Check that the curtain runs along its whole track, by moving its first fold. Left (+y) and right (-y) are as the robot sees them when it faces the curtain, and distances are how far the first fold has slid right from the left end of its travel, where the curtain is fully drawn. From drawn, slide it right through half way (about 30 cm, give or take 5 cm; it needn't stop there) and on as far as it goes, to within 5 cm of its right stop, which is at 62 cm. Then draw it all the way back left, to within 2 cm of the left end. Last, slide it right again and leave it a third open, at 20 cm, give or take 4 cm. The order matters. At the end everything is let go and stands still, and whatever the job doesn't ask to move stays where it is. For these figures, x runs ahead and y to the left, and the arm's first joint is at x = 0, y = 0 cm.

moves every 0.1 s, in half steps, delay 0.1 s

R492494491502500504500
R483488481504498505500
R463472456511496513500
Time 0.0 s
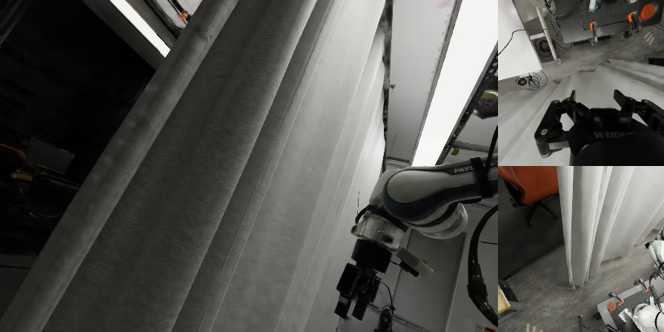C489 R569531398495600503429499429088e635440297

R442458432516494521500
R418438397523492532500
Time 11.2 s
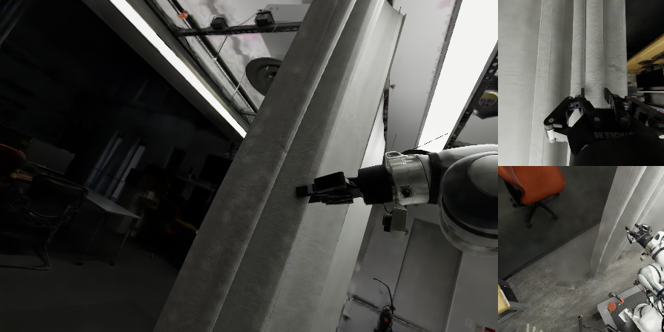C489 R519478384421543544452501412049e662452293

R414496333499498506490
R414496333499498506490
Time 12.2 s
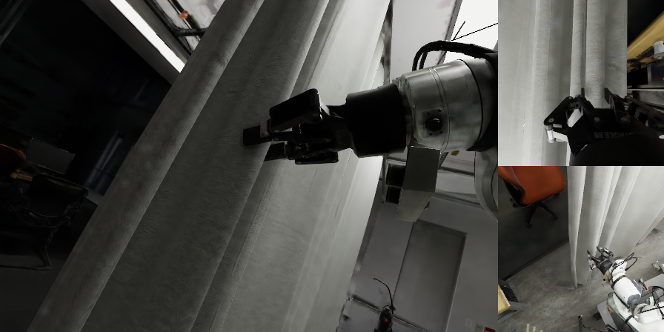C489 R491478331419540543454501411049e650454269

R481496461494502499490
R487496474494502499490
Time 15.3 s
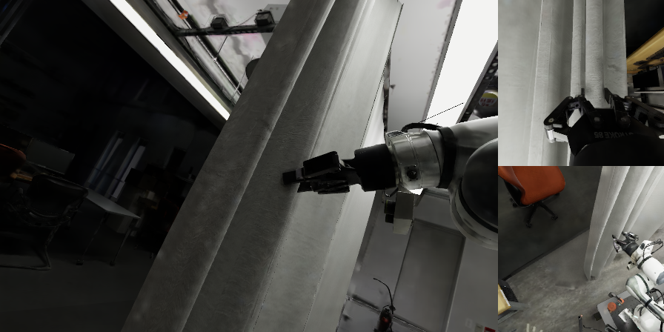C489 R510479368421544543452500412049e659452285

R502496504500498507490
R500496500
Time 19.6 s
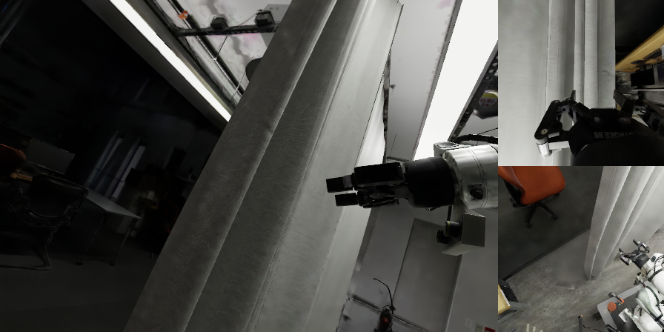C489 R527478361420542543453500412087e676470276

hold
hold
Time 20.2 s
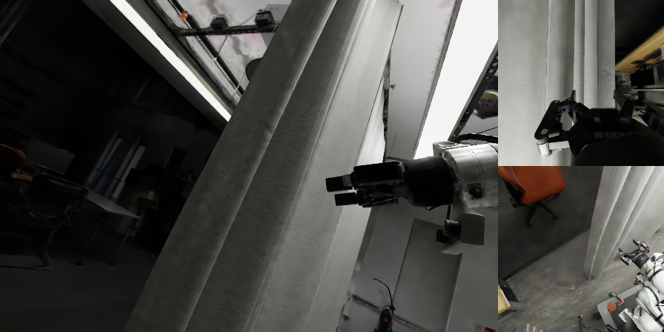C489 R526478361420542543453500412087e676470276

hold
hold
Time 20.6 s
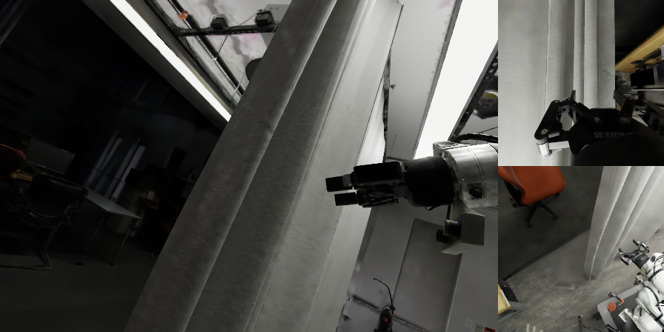C489 R526478360420542543453500412087e676470277

hold
hold
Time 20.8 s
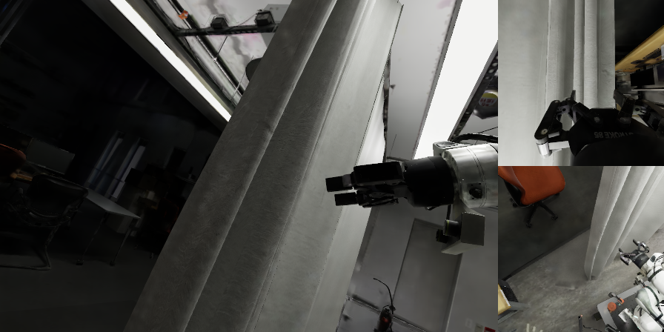C489 R526478360420542543453500412087e676470277

done
